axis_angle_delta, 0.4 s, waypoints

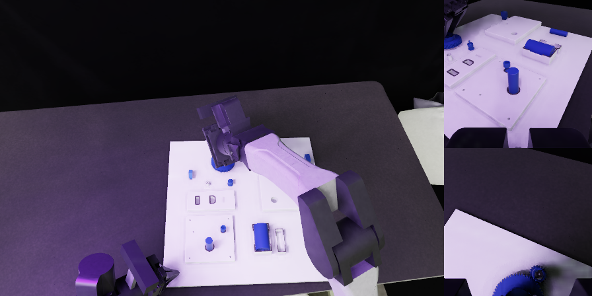R 518 -49 37, 61 22 -76, 33 -94 -1, 30. L 244 89 17, 45 -80 -39, -87 -49 0, 0. Camera 14 7 814, 57 -6 -82, -11 -99 0

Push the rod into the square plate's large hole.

right position: 0.0 0.0 -0.6; rotation: -0.57 0.79 0.23 0.4; gripper: 1.5
left position: -0.3 0.1 -0.5; rotation: 0.59 0.80 0.07 1.1
